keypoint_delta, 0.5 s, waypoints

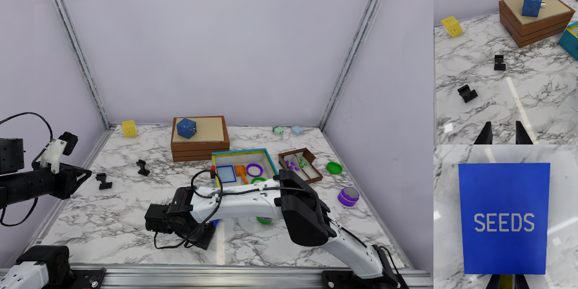R -41 636 313, 13 94 30, 89 2 -45, 11. L -350 421 376, 27 56 78, 94 1 -33, 23. Camera 658, 1 64 76, 100 -1 0

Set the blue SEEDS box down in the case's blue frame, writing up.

R503469497519500495499497506 L500500500504500498496500501
